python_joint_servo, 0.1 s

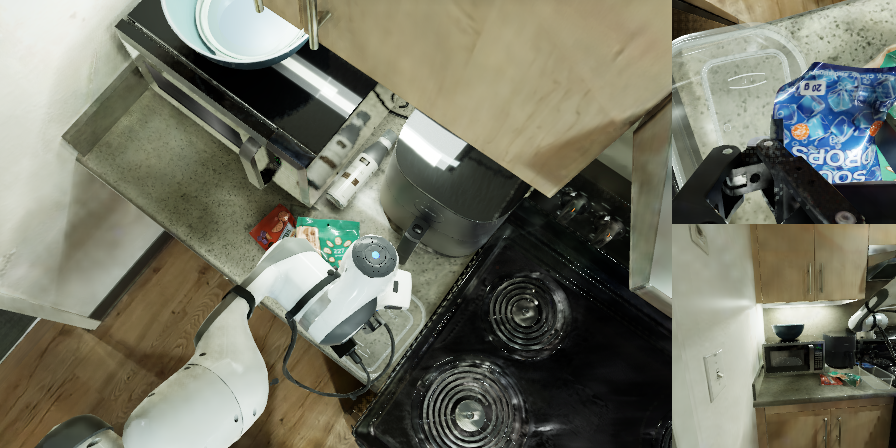R joints -32 30 -8 -101 4 122 6, 483 -386 133, -13 9 -99, 72 69 -3, 62. Camera 336 -369 1373, 25 1 -97, 7 -100 0
arm.servo_j([-0.555, 0.521, -0.132, -1.765, 0.072, 2.126, 0.111])
arm.gripper.move(0.062)

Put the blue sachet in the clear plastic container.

arm.servo_j([-0.621, 0.623, -0.121, -1.600, 0.073, 2.003, -0.041])
arm.gripper.move(0.022)
